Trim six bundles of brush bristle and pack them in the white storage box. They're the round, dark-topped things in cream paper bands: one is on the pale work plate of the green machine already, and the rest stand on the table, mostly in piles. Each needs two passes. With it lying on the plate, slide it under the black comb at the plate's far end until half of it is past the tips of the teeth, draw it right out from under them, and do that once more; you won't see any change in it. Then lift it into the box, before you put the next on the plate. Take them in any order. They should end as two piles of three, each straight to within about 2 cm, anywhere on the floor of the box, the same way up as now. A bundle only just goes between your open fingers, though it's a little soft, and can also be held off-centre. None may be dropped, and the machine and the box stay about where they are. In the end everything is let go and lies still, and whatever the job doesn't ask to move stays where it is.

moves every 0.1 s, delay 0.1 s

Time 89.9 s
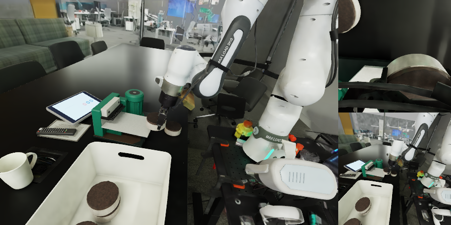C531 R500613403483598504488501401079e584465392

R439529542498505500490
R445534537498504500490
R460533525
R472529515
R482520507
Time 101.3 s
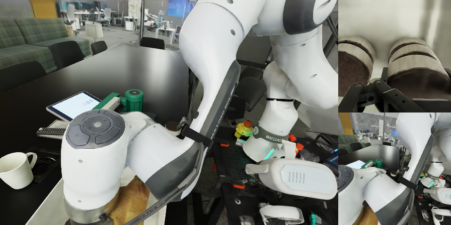C531 R468624293486599502490500401079e553494354

R496507497500500503490
R497505497
R498502499
hold
hold
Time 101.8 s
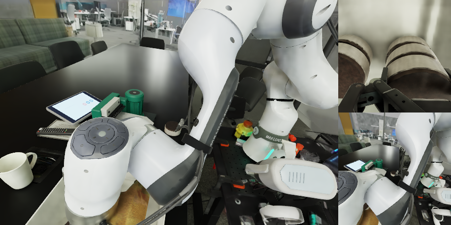C531 R467626292483599502490500401079e552496353

hold
hold
hold
hold
R501500500500500500514
R501500500500500500510
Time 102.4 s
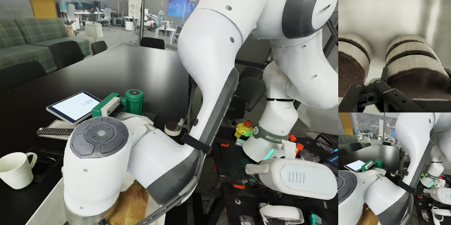C531 R466626292483599502490500401079e552496353

R501500500500500500510
R501500500500500500505
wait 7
R503489501
R505478501
R510466508
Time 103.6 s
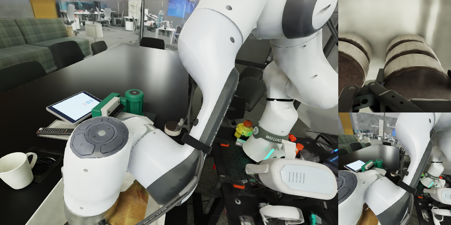C531 R466626291483598502490500401089e553495353

R516458516500502499500
R527456537501504498500
R536457557501507497500
R545460575501508496500
R550462585500509497500
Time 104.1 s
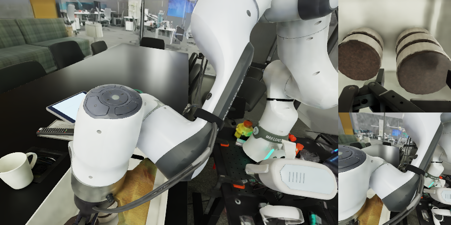C531 R468613299481598503487500401089e559485358

R554465587499509497500
R556468588498509498500
R556472587498508498500
R555475587499508499500
R553480587499507500500
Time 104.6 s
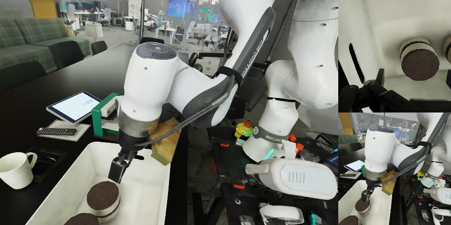C531 R482603331483598506473501404089e576469370

R552484587499507500500
R551490586499507500500
R550495585499507500500
R548503583498507500500
R547509582498507501500
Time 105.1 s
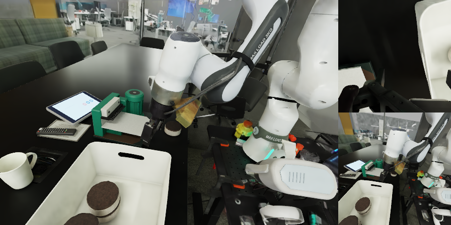C531 R498600363485599508462502408089e592461378

R545517580498506501500
R543523579499505501500
R540530576499504501500
R537536575500503501500
R535543572
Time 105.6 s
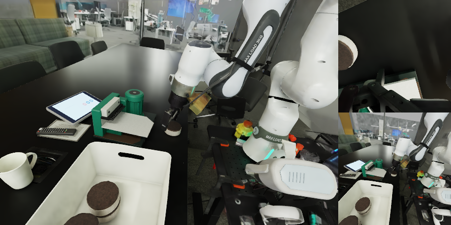C531 R514608394485599508452500412089e597459384

R533550571500501500500
R530555569500502499500
R528557568499503499500
R522553560
R516547554501501499500
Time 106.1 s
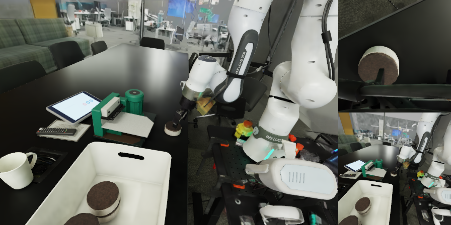C531 R528624419485598508448499415089e584465395

R510537542
R505528532
R500517520
R498510514
R497505510
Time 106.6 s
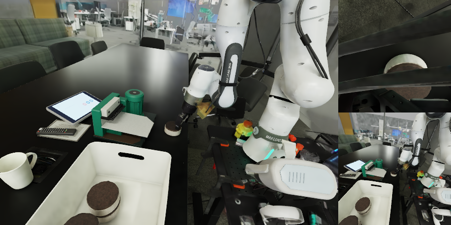C531 R532635430486599509446500416089e571473402

R498502509
R498502508
R499502508
R499502507
R499502505
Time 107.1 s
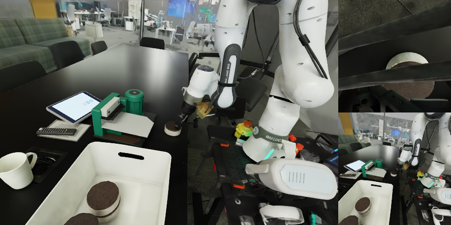C531 R532635432485598509447500415089e570474402

R499501502
hold
R499500498
R499500497
hold
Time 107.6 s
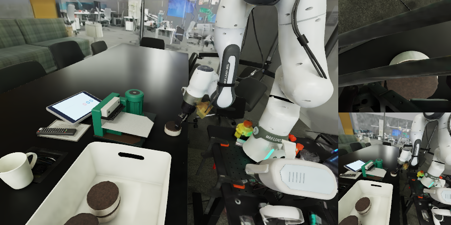C531 R532636433485598510448501415089e570475403

hold
hold
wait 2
R501509500
R500517500
R500528500
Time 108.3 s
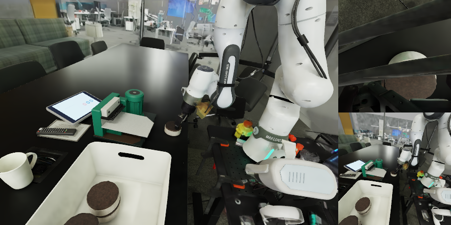C531 R532636432485598509448500414089e569476404

R498536502
R492534506
R485530509
R482521511
R481512512
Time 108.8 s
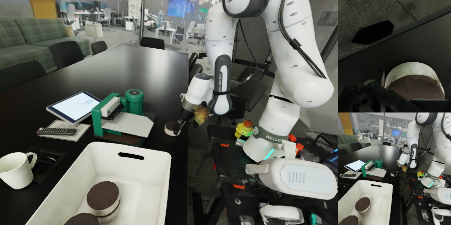C531 R531646433485599508449500414089e560484406

R487506509
R493503507
R497502504
R499501502
hold
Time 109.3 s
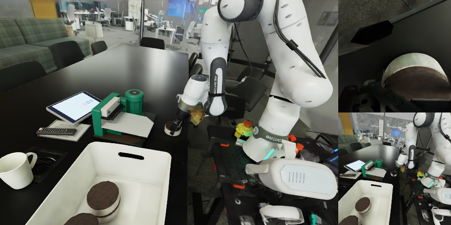C531 R527648435484598509449500414089e558487407

hold
hold
hold
hold
hold
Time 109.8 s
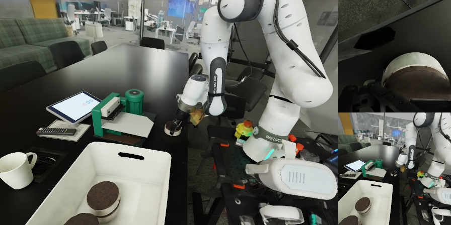C531 R527648435485598509448500415089e558487407

hold
hold
hold
R500500499500500500460
R500500499500500500460
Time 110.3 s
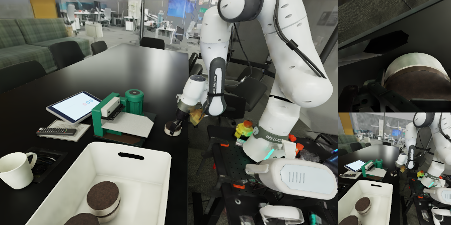C531 R527648436485598509448500415088e558487407

R500500499500500500460
R500500499500500500460
R500500499500500500460
R500500499500500500460
hold
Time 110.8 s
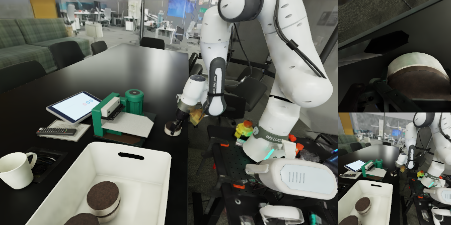C531 R527648436485598509448500415079e559486407

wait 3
R500490499
R500481499
R496459498500498500490
R493438497499497500490
R483422494499494501490
R477412495500492502490
R467420495502488502490
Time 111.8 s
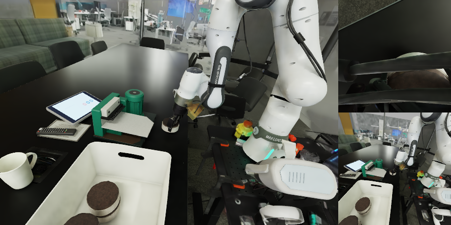C531 R521637432486599506449498414079e569478408

R459433490503484501490e551467485
R446455483503482500490
R435475477503481500490
R429492479502482500490
R427504482501483500490
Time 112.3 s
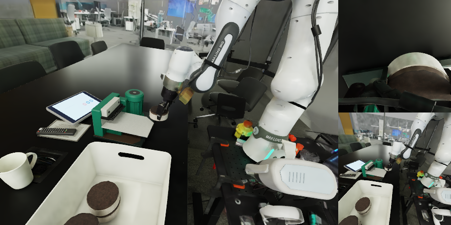C531 R502618424484599506465500406079e583468406

R435514488500485500490
R443521493500487500490
R460522500500490500490
R473521507501493501490
R484514512502495501490
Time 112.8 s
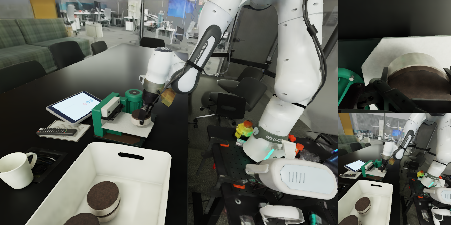C531 R483621415484599502478498403079e573475410

R490507514502496501490
R492501513503497502490
R493498513503497502490
R494497512503497502490
R495498512503497502490
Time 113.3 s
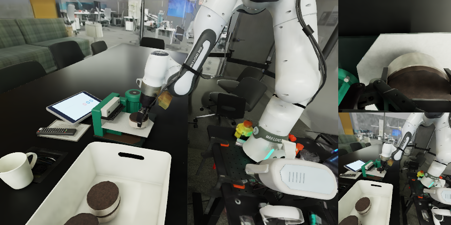C531 R481625416485599502479498402079e570478412

R496498510502498501490
R497499506
R498500502
hold
hold
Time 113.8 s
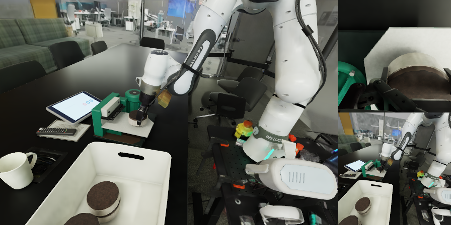C531 R480624419484599504481500402079e570479412

hold
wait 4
R494507501
R488514502499500499490
R479518503
R471521504499500498490
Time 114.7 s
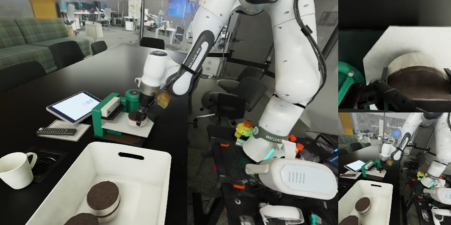C531 R478626419484599503481500402079e568480413

R460516507
R452511509
R447508510
R446508509
R456507505499501499490
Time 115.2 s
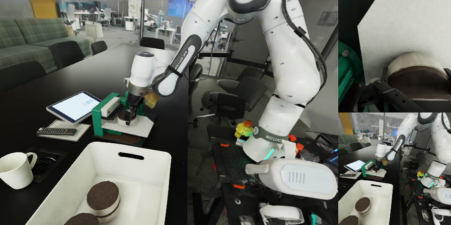C531 R462628423483599504482501402079e561489415

R466505502498501500490
R478505500
R487504499
R506503495498501498490
R521503492
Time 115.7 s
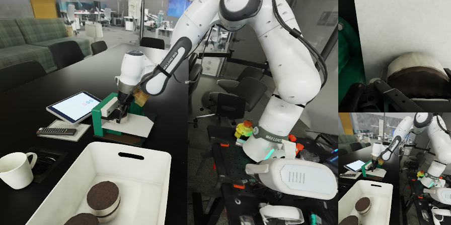C531 R453628424482598505482501402079e558493416

R540502489
R558502486
R573502483499501497490
R582502483499501496490
R576503486499502494490
